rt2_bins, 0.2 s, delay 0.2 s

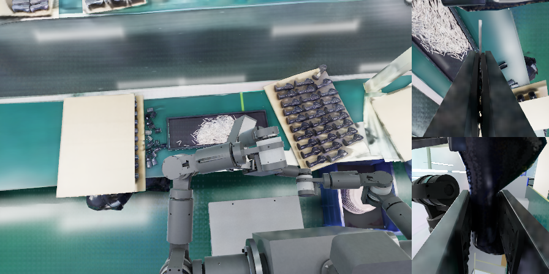R 323 182 192, 13 95 27, 4 27 -96, 17. L 379 208 239, 13 26 -96, -91 42 -1, 0. Camera 168 293 1139, 27 -2 -96, -8 -100 0

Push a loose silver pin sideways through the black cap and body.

0 128 128 128 128 128 128 255 128 127 119 128 128 128 255
